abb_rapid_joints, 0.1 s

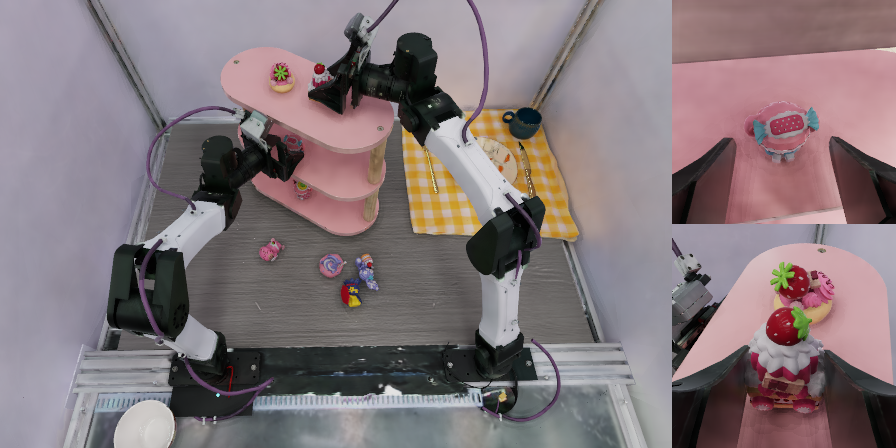R joints 27 117 125 -8 -43 -2, 459 57 405, 34 94 0, 94 -34 3, 48. L joints -10 89 55 29 31 1, 445 139 239, 75 -65 -8, -65 -76 3, 69. Camera -174 26 955, 50 0 -87, -1 -100 -1
T_ROB_R: MoveAbsJ [26.6,117.1,124.6,-7.9,-42.9,-2.3], vmax, fine, tool0;
T_ROB_R: g_MoveTo 48.0;
T_ROB_L: MoveAbsJ [-10.4,88.7,55.0,28.5,30.8,1.3], vmax, fine, tool0;
T_ROB_L: g_MoveTo 69.3;

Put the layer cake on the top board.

T_ROB_R: MoveAbsJ [27.1,116.8,122.1,-6.3,-42.4,-3.1], vmax, fine, tool0;
T_ROB_R: g_MoveTo 4.2;
T_ROB_L: MoveAbsJ [-11.1,90.4,57.0,30.3,30.6,1.9], vmax, fine, tool0;
T_ROB_L: g_MoveTo 69.9;
